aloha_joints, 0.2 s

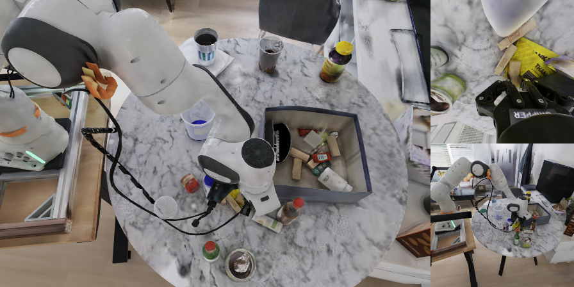R joints -9 49 -9 -102 15 156 -1, 621 -211 19, 7 -4 -100, 46 89 -1, 25. Camera 489 -434 880, 4 45 -89, 100 -7 0
[-0.164, 0.857, -0.151, -1.775, 0.253, 2.721, -0.009, 0.28]

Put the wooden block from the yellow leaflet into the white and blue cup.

[-0.159, 0.826, -0.157, -1.797, 0.250, 2.710, -0.007, 0.00]
